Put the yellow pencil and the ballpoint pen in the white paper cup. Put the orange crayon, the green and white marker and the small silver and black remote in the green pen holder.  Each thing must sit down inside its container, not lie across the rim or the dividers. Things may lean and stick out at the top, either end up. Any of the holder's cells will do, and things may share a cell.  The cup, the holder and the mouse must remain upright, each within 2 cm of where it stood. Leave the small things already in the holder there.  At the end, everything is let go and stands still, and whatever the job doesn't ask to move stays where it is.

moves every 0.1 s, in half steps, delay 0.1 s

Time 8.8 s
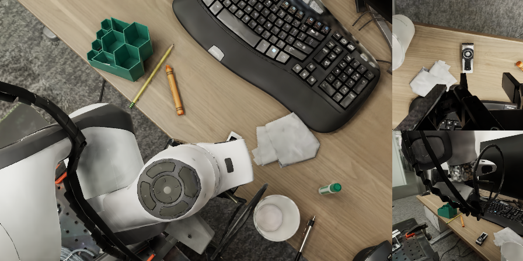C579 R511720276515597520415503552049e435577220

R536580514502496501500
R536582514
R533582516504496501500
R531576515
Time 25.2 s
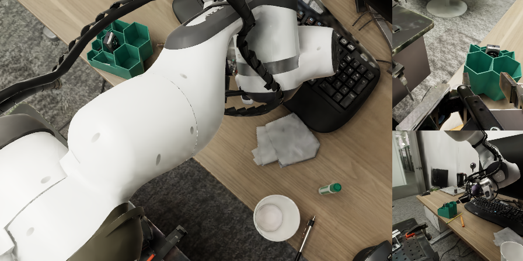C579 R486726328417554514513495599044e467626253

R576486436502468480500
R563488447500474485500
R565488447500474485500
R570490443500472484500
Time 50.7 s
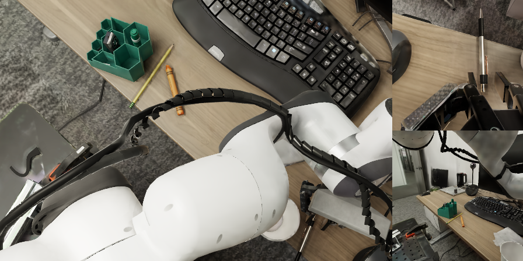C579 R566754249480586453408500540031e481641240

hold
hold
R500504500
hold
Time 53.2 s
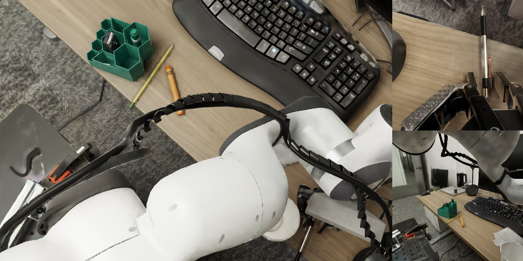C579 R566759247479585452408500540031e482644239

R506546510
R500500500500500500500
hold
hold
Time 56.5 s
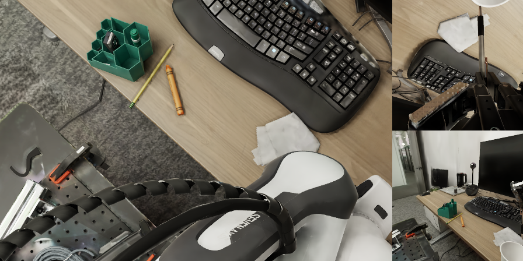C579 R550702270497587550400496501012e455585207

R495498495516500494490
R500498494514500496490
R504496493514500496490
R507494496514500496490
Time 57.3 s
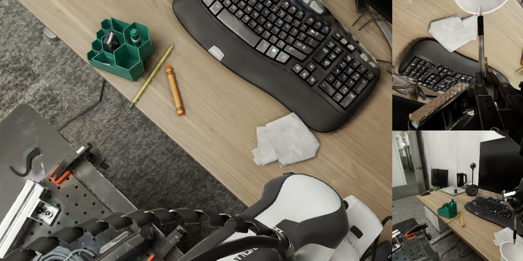C579 R545707268497583556400498498012e454584205

R519480505507502496490
R521480506507504496490
R522478504507504496490
R522480504507504496490
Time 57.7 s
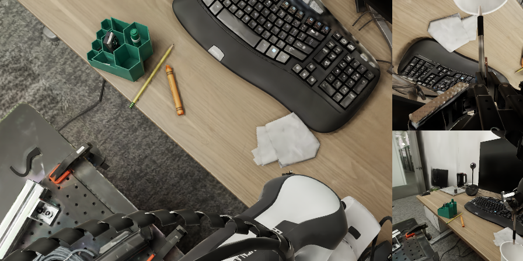C579 R544707268497582557400498498012e454584205

R518482503507502498490
R516486502
R511490505
R505496505
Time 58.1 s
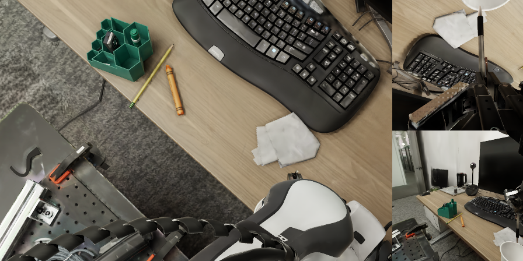C579 R546705268500581559400500500012e454583204

R500500506
R497502503
R498502501
hold
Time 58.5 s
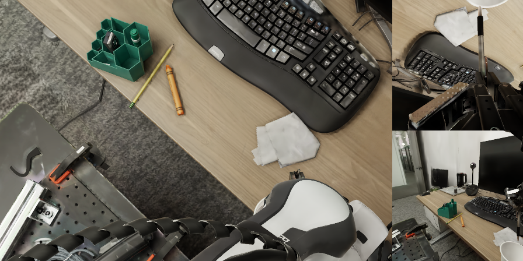C579 R547704268500581559400500499012e454583204

hold
R502504499
R502504499
R502504501
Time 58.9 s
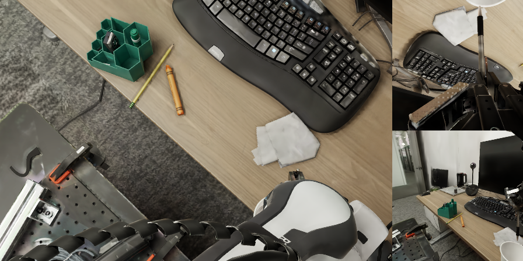C579 R547704268499580560400499499012e454583204

R502504501
hold
hold
hold
hold
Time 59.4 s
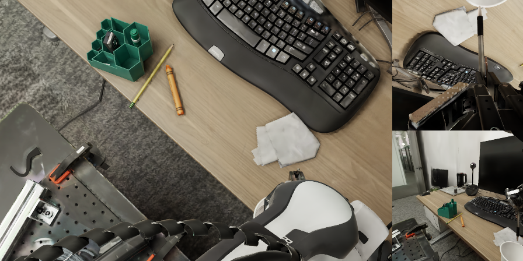C579 R547704268499580560400499499012e455584204

hold
R500512494
R499524487
R500546479
R501564473
R502578469
R503588466
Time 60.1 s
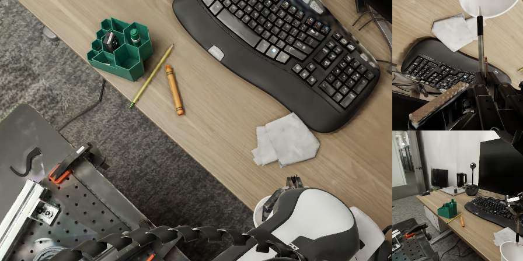C579 R546710266497580560400498498012e457586204

R505588466
R505584468
R508572473
R508560477497504495490
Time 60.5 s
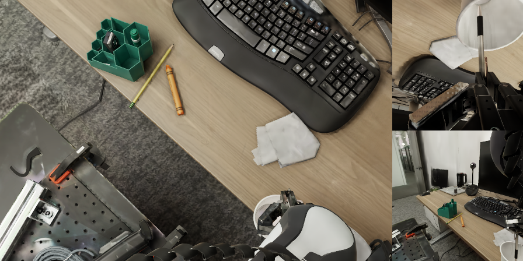C579 R546722261497580560400498498012e463590202

R511544484497504495490
R510532488
R510518493499502496524
R509508496499502496524
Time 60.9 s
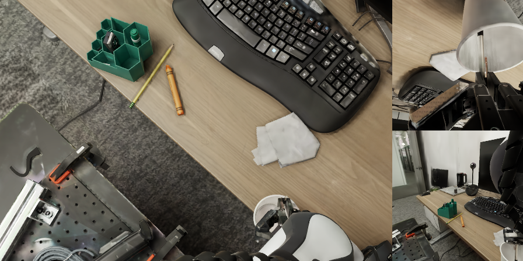C579 R546729258497580560400498498012e467593201

R509504496499502496523
R507502498499504498514
R505502497499504498505
R505502497
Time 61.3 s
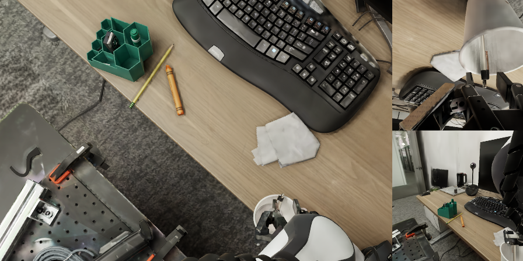C579 R547730258498580560400499498035e468594201

R502502499
hold
hold
R496502501
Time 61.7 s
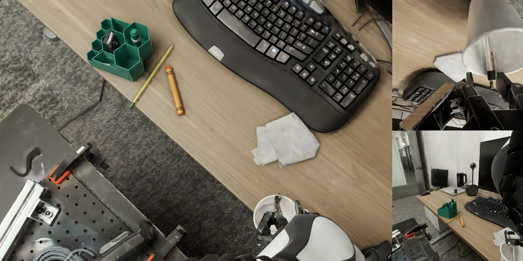C579 R548730258500580560400500499035e468594201

R496502501
R494500498
R494482498
R494464498
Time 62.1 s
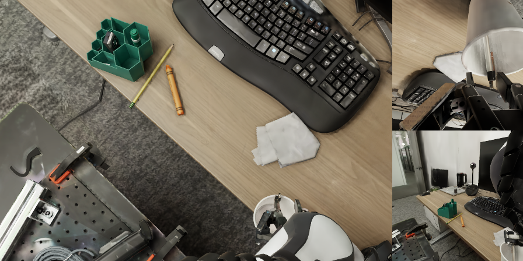C579 R547730258500580559400500500035e468594201

R489430503
R483398510
R456400529
R435416546499498504500
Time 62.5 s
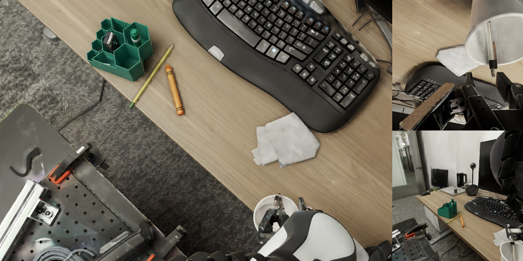C579 R548724259501580560400502499035e465591202

R415438557498496506500
R427460544498498508500
R429474545498498506508
R433482548498498506508
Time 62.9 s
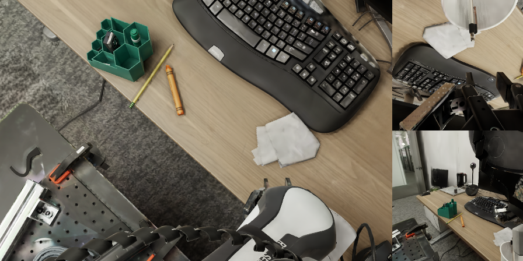C579 R541716267499580560400502496035e458586204

R428486557499496504505
R442486544
R441490546499496502500
R441492548500496500500
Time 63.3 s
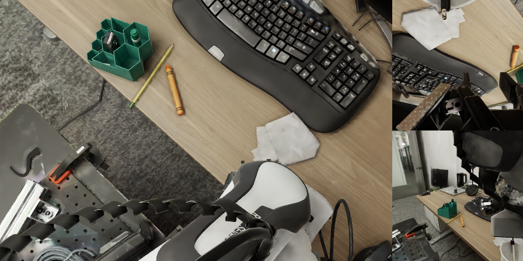C579 R531716276496579561400500493043e454584207

R434496556500494500500
R448496544498494499500
R446502545499494498500
R445506549501492498500
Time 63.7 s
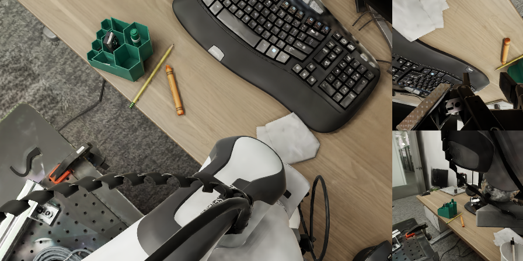C579 R523717283493579561400499490043e453583209

R439512556501492498500
R452508545501494498500
R454518547500494500500
R455528550502492501500
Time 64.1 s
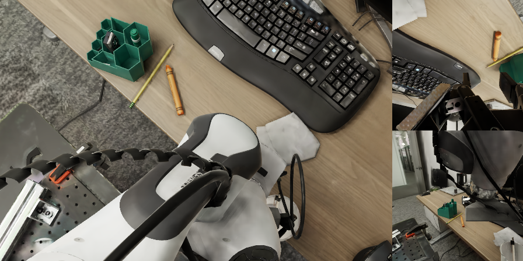C579 R514720291491579561401499487043e452584212

R451538557502492501500
R462534547502492501500
R464542548502492501500
R465550550502492499500
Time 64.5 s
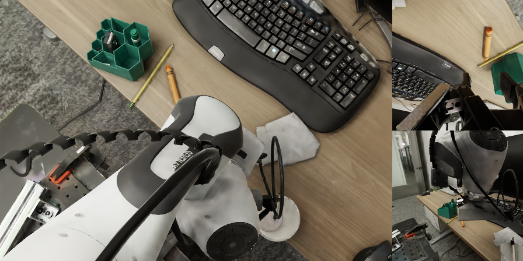C579 R507724297489578561401499483043e454585214

R465558557504492499500
R476546549504494499500
R483556547504494501500
R490562543504494499500
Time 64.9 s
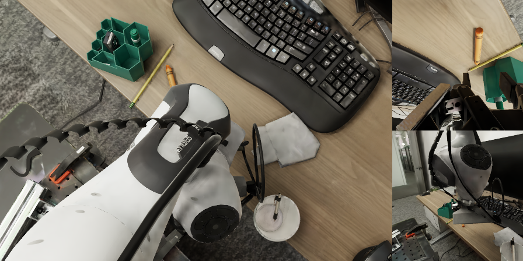C579 R499731303486578561402499479043e459589217

R493568542504494499500
R493564540504494499500
R499560535
R506550529
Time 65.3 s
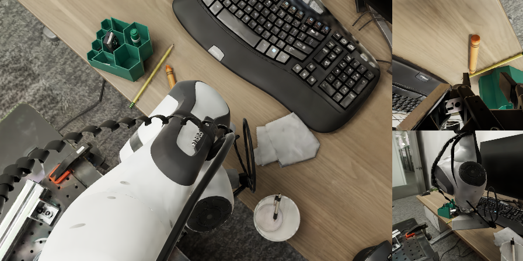C579 R495741306484577561403499475043e466596220

R510540524
R512532522502498499500
R511526520
R512522518
